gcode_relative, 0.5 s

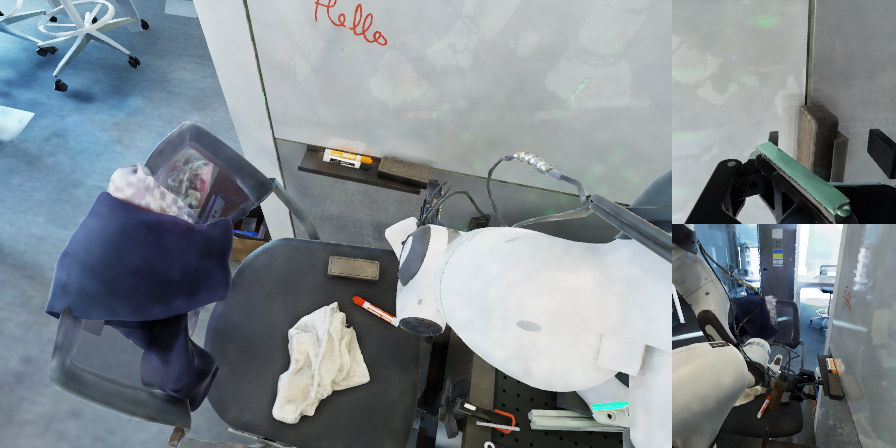R 366 -255 161, 9 -96 -28, -5 28 -96, 76. Camera 415 260 843, 16 -48 -86, -95 -32 0

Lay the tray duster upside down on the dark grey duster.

G91 G1 X-1.7 Y-30.4 Z-16.8 A-9.7 B-0.9 C1.2 S70.9
